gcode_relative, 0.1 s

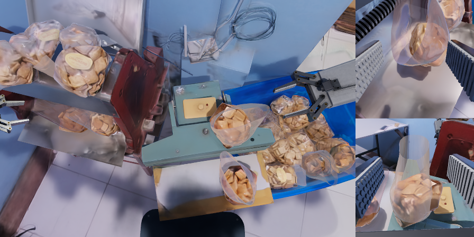R 473 -185 307, -27 93 -24, 94 30 14, 64. L 515 640 70, 39 -72 -57, -91 -39 -12, 63. Camera 191 74 896, 36 2 -93, 4 -100 0

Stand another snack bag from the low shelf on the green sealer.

T1 G91 G1 X0.0 Y0.0 Z0.0 A0.0 B0.0 C0.0 S65.4
T2 G91 G1 X0.0 Y0.0 Z0.0 A0.0 B-0.1 C0.2 S63.7
